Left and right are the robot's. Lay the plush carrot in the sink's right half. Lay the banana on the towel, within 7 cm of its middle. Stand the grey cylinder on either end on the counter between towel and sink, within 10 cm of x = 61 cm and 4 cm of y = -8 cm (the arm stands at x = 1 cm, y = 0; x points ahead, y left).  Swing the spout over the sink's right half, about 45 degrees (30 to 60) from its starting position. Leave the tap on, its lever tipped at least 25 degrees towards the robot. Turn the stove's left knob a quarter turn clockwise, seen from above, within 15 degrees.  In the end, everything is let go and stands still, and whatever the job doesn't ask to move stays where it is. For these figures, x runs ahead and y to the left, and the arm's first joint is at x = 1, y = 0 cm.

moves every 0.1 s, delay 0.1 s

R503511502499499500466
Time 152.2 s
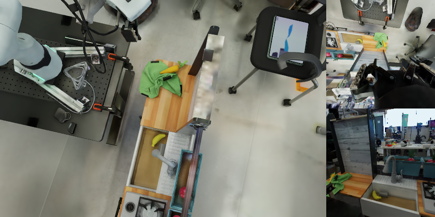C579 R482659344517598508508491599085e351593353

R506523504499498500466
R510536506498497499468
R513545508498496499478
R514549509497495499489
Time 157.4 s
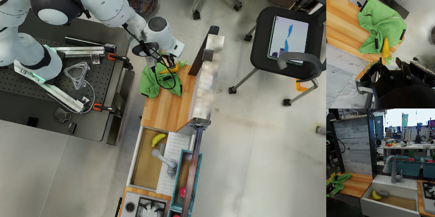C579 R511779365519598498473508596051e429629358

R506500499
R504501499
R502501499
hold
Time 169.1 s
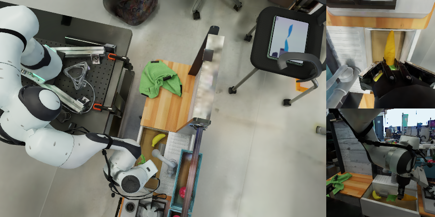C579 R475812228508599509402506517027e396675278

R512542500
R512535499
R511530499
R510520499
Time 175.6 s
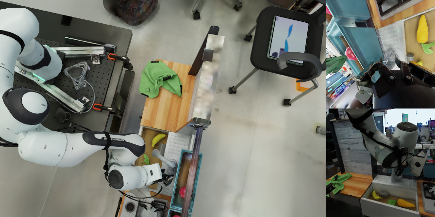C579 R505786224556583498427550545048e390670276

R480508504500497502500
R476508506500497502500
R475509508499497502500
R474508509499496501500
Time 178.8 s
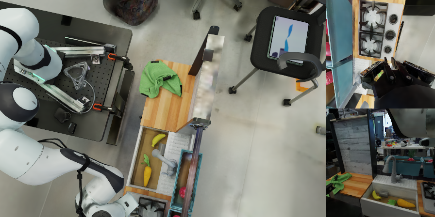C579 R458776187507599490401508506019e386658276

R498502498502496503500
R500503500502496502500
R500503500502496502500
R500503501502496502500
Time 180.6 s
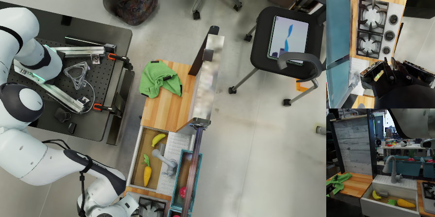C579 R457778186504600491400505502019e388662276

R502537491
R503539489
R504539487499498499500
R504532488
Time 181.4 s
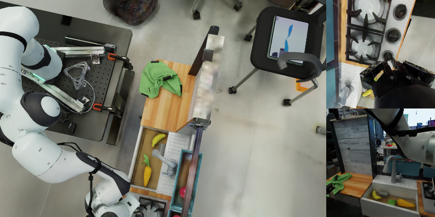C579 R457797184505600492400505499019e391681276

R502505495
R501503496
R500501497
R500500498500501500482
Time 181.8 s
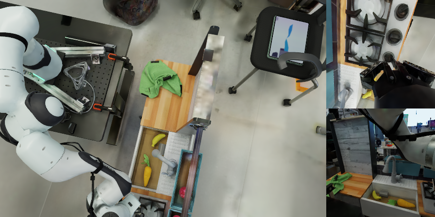C579 R458799183505600492400505499019e392684277

R500501498500501500482
R500501499500501500484
R501501499499500500491
R501501499499500500491
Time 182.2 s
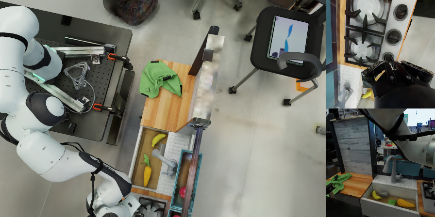C579 R457799182505600492400505499010e393685277

R501501499499500500491
R501501499
R501501499
R501501499
R501501499
R501501499500518498491
R501501499501536496491
R501501499502551495491
R501501499502558495491
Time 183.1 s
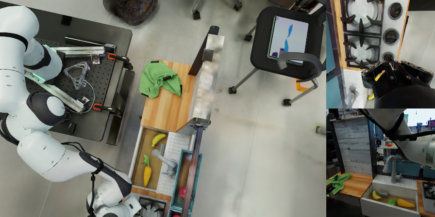C579 R457799182505600492402506518010e393685278

R502501499502561494491
R502501499502562494491
R502501499502563494491
R502501499502563494491
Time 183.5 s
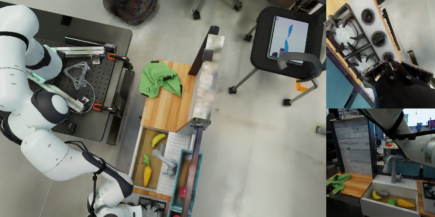C579 R457799183504600493429508569010e395685278

R502501499501564494491
R502501499501564494491e510494504
R502501499500546495491
R502501498499528496491
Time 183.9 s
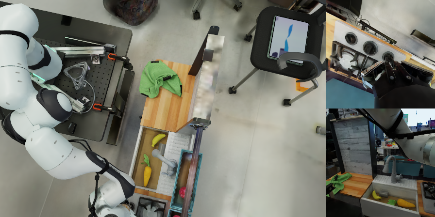C579 R457799183504600493481508598010e397685279

R502501498499514497491
R502501498499509497491
R502501498499506497514
R502501498498505497510
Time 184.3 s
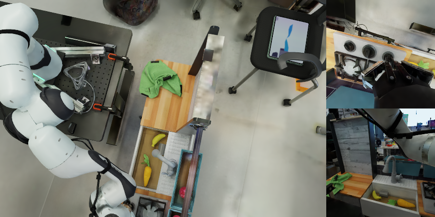C579 R457799183503600493496507600010e398685280

R502501498498504498510
R498502502
R494502503
R493501502
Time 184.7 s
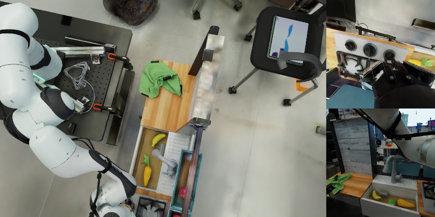C579 R459799182506599490499510600019e399685280

R493499501
R494498501
R495498501
R496498501
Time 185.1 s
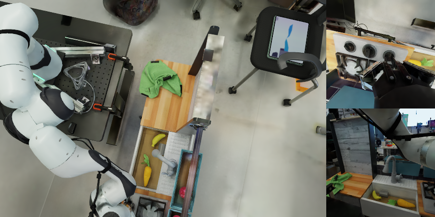C579 R458799182506599491500509600019e398685280

R498498501
R499486502
R499475503
R500455513500502498500
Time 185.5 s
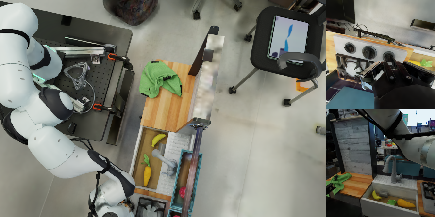C579 R458799182505599491500509600019e398681280

R499440523501505495500
R498433539502509492500
R498430553504512490500
R495453555506509493500
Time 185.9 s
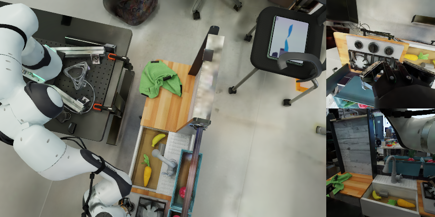C579 R460778181513598485510514599019e396662280

R491484557508505497500
R493506545506501499500
R501508524503500498500
R506504510
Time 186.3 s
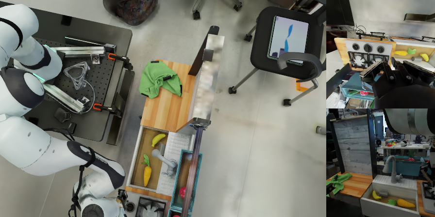C579 R456774194512599490513508599019e393647282

R509499502
R509496499
R507496498
R504497498
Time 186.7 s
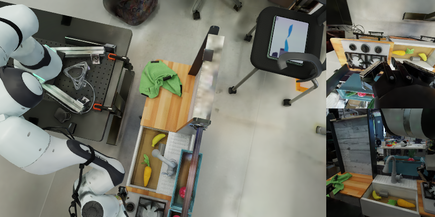C579 R457774196514599491514507599019e392646282

R502499498
R501501498
R501502498
R501502498
R501502498
R501502498
R501502498
R501502498
R501502499
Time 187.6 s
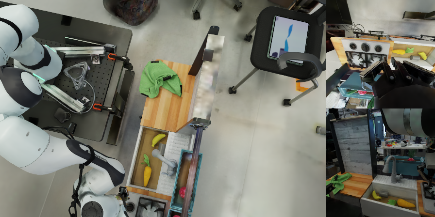C579 R458773195515598491514507599019e392646282

R500503499
R500503499
R500502500
hold
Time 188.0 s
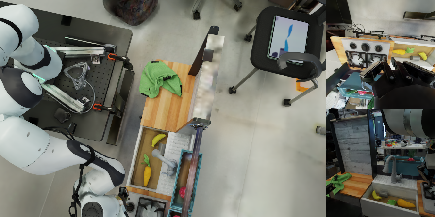C579 R458774195515598491513507599019e392646282

hold
hold
hold
R504497515501502499536
R509494529501504498536
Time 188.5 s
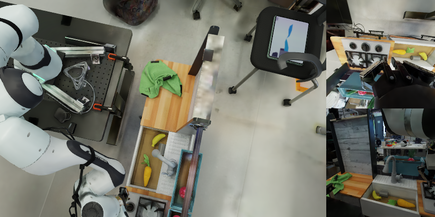C579 R458774195515598491513507599021e392646282

R508494529501504498533
R509490538501506498524
R508486543500508497515
R508483550500510497506
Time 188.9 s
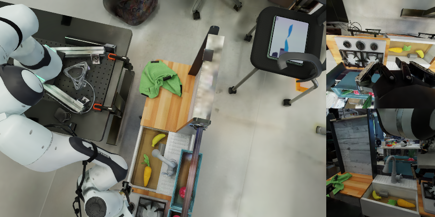C579 R462774202517598493515505599052e393644283

R504484544500509498500
R503483547500509498500
R503482548500509497500
R504482552500510496500
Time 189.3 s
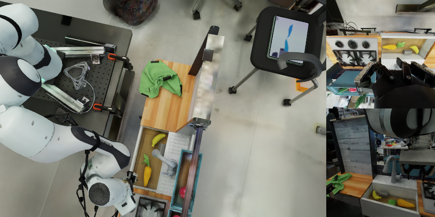C579 R467772214520598493522503598055e395637287

R502484545500508497500
R502483547500509497500
R502482548500509497500
R504482552500510496500
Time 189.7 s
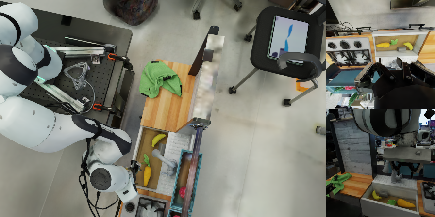C579 R471770224523597493526501596055e395632291

R502483545500509497500
R502483546500509497500
R502483546500509497500
R503482550500510496500
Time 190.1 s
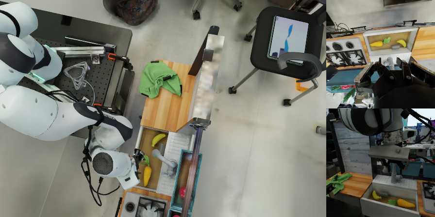C579 R474768236526596493532498595055e397627296

R501484543500509497500
R508486538500508497500
R515489533500508497500
R521494519500507498500
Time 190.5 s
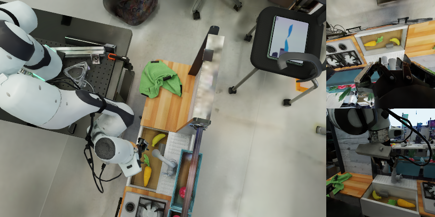C579 R479766247528596493537496593055e399624300

R525499508499506498500
R526502495499505499500
R528507486498504499500
R520510478498500500500
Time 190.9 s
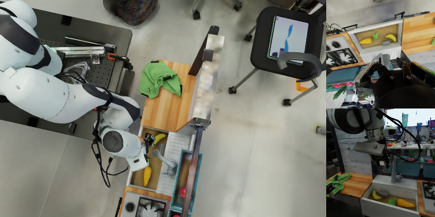C579 R487764251530595492539495592055e402625302

R512511473497496501500
R501508469496491502500
R493505465495486503500
R490503464494482503500
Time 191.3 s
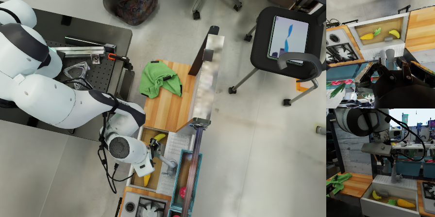C579 R491766244530595491535497594055e404629300

R491501464493479503500
R496501467493478502500
R500501469493478502500
R504501472493479502500
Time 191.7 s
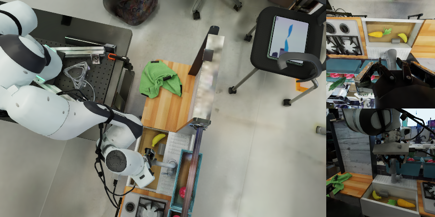C579 R488766233529595491516504599055e401632295

R506501474493479502500
R506502483495485502500
R505502490497491501500
R492500497499497500500
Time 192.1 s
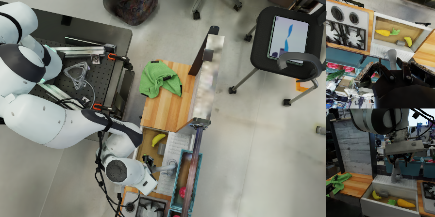C579 R489766226529595491499510599055e399636291

R480497500
R465494504501501500527
R453493508501503499527
R448490513501504499525
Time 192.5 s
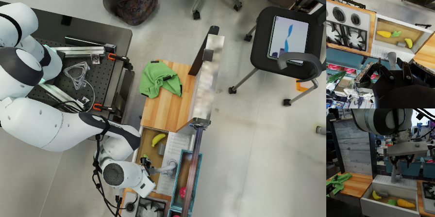C579 R485767225530595492498509600062e397636290

R461497526501504499515
R475506539501504499506
R488514548500504498500
R496519552501505498500
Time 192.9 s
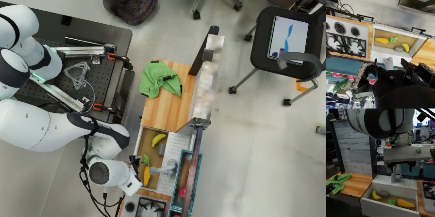C579 R475770230530595493502507600082e392633289

R498521551501506498500
R499522547500507499500
R501527541500508499500
R504531537500508499500
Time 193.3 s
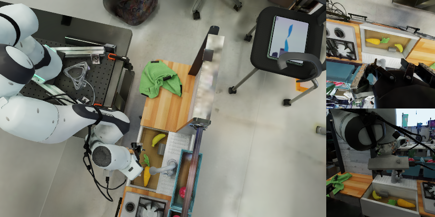C579 R476777243531595494504505600082e395633290

R506533533500508498500
R511536524500508498500
R516538517500508498500
R519537510500508498500
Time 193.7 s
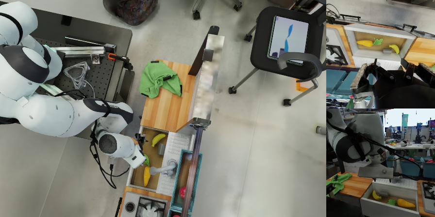C579 R478787253531595495509502600082e402639291

R518528503499507498500
R517525499499507498500
R515521497499506498500
R514518497499506498500
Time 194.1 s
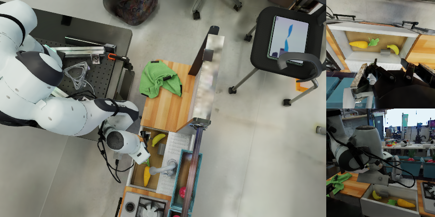C579 R483796256532595495513501599082e408647291

R513516497499505498500
R511514498498505499500
R509512498498505499500
R508510498498505499500
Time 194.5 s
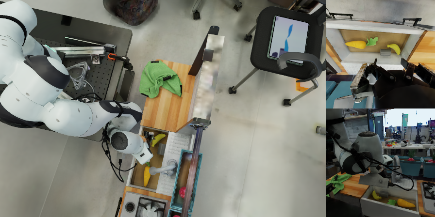C579 R486801256532595495515500599082e410652291

R508508498498504499500
R507508498498504499500
R507507498499504499500
R505505498499504499500
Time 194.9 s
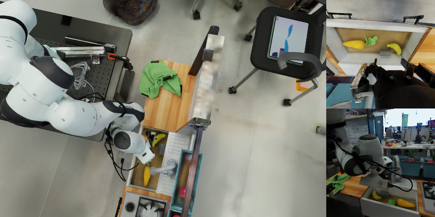C579 R488804256532595495516500599082e412655291

R503503498499504499500
R502501499498503499500
R501500499498503499500
R501499499498503499500
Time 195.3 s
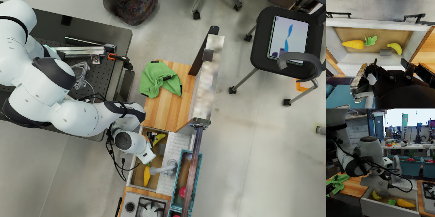C579 R489805256533594495516500599082e412656291

R501499499498503499500
R500499500499503499500
hold
hold
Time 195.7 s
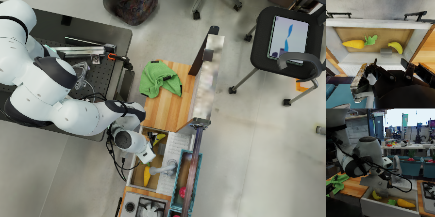C579 R490805256533594493519501598082e413656292

R497499501
R497499501
R498499501
R498499501
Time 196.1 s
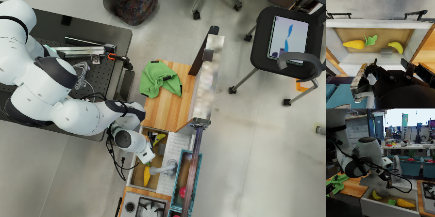C579 R489805255533594492520501598082e413657292

R499499501
R499498501
R499498501
R499498500
R499498500
R499498499
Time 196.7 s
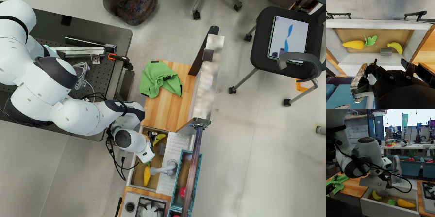C579 R489805256533594493520501598082e413657292

R499498500
hold
hold
hold
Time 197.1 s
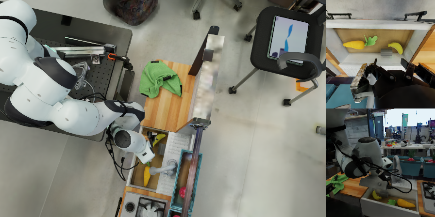C579 R489805256533594492520501598082e413657292

hold
hold
hold
hold
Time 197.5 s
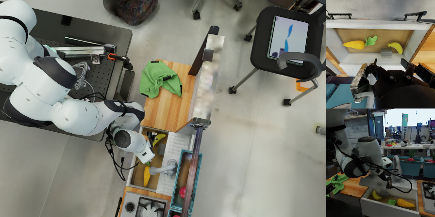C579 R489805256533594493520501598082e413658292

hold
R504508500
R507517499
R512531498
R517544496500501500500
R518545495
R520550494
R521553491500502500500
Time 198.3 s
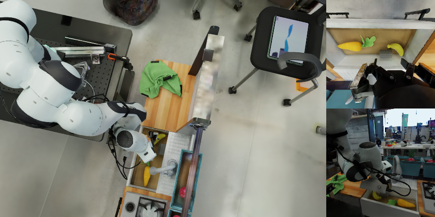C579 R491813257534594493520500598082e415665292

R519547490
R516541489
R513534490
R512530491
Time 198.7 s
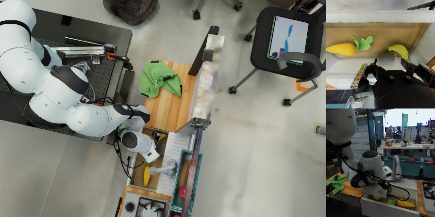C579 R495822256534594493521499598082e416674292

R510523492
R507518493
R505514494
R503512495
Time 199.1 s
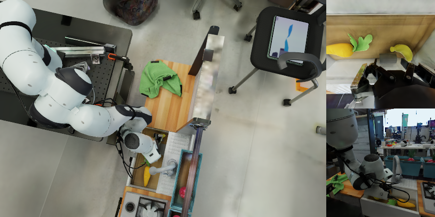C579 R497825255535594493522499598082e417679293

R502511496499499502460
R502511496499499502460
R503510496499500502460
R503507497499500501460
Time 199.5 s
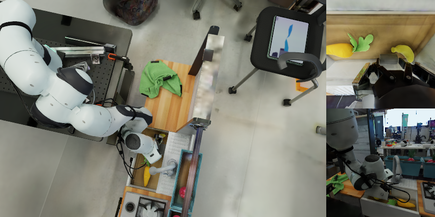C579 R497827255533594493521500598061e418680293

R502503498500501500460
R502503498500501500460
R502503498500501500460
R502503498
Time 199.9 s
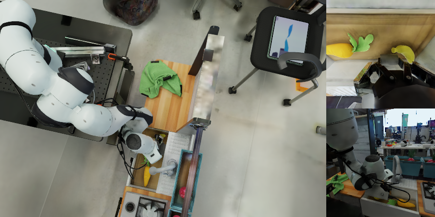C579 R497827255533594493521500598061e418679294

R502503498
R502503498
R502503498
R499488498
R496472499
R492448503
R488425506
R484408514
R483423514
R479422521
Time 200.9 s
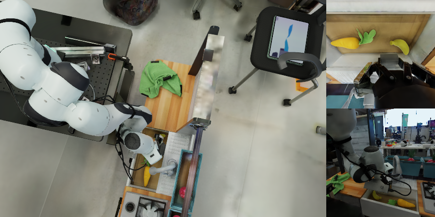C579 R497813254533594492521501598061e417668294

R480444520
R482462517
R484478514
R487488511
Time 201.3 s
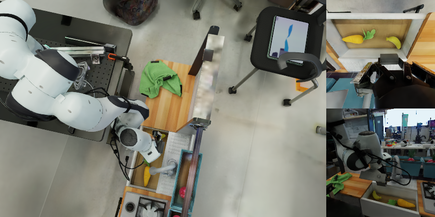C579 R495799257532594492521501598061e416653295

R490491508
R492491506
R494491505
R496492505
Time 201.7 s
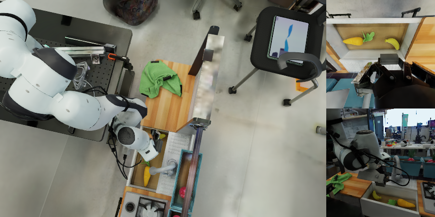C579 R492798258532594492522500598061e415651295

R498494503
R499497502
hold
R501502500
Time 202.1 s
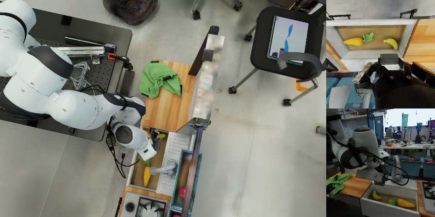C579 R491796259533594493523500597061e414648295

R501503499
R501503498
R502503498
R502503499
